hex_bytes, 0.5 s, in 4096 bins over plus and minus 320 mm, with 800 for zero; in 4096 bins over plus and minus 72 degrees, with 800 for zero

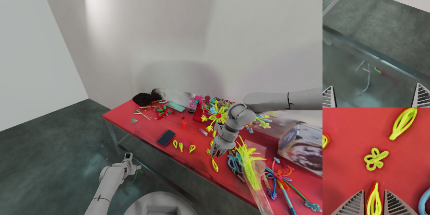R 359 588 353, 0 100 0, 100 0 1, 29. L -206 840 397, -1 87 50, 100 2 -1, 119. Base. Camera 645, 2 55 83, 100 -3 0

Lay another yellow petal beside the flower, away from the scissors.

8AE77A7E47E380D81FBF480080080080080080001D8008007FF
